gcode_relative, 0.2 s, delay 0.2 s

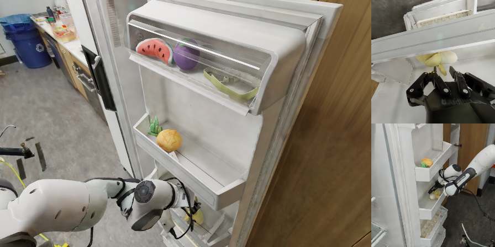R 754 -59 64, 58 -1 -82, 10 99 6, 46. Camera 438 -421 915, 47 60 -65, 77 -64 -3

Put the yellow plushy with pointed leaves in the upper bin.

G91 G1 X-0.2 Y-0.4 Z0.7 A0.0 B0.0 C0.0 S3.0
